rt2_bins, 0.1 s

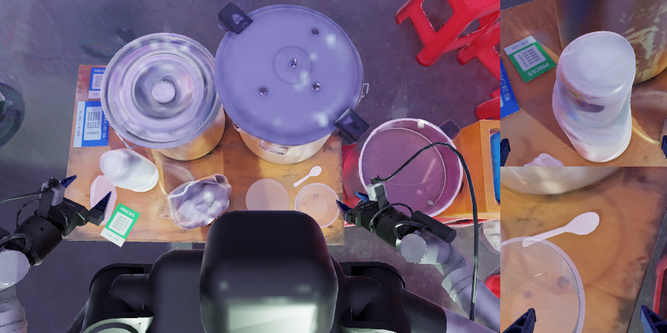R 221 -299 111, 54 44 -71, 36 -89 -28, 70. L 241 410 247, 74 -33 -59, -41 -91 0, 103. Camera 126 -6 1151, 18 0 -98, 0 -100 0

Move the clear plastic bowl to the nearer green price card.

0 125 128 128 128 133 138 78 128 128 128 128 128 128 0
